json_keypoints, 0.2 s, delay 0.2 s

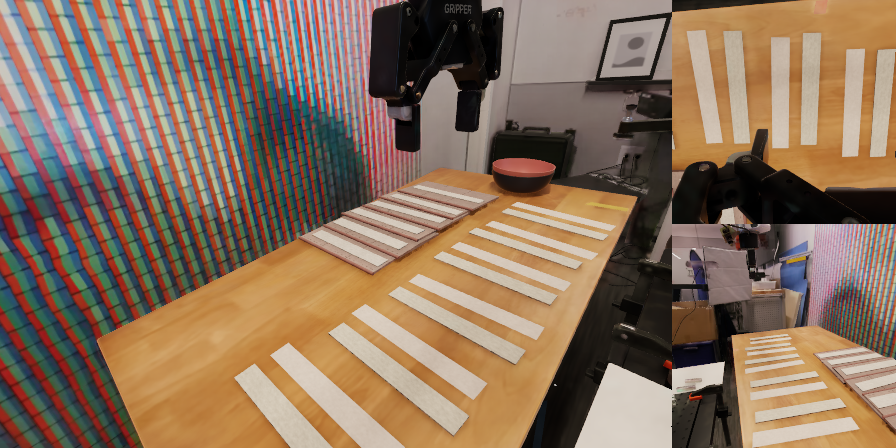R 361 405 326, 0 0 -100, 1 100 0, 83. Camera 187 673 396, 71 -56 -43, -65 -76 -9
{"arm": {"points": [361.0, 405.4, 446.3, 360.8, 353.7, 326.3, 361.7, 456.9, 326.2]}}

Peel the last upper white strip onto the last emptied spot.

{"arm": {"points": [329.1, 359.8, 478.3, 328.9, 307.6, 358.6, 328.3, 410.5, 357.9]}}
